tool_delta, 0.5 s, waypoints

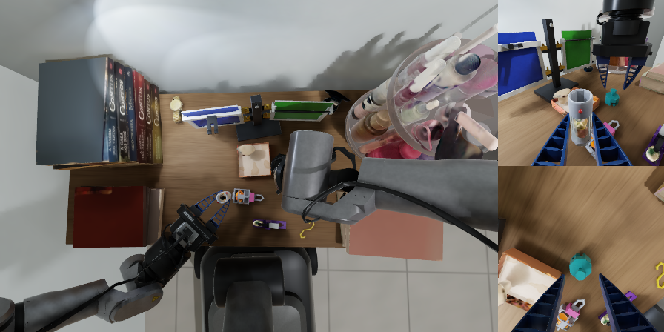R 69 639 5, 1 100 0, 60 0 -80, 46. L -96 609 -39, 68 11 73, 73 -1 -68, 26. Camera 700, -5 100 7, 100 5 0

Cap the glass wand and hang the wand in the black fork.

R499498538501499500501 L500500500500500500474
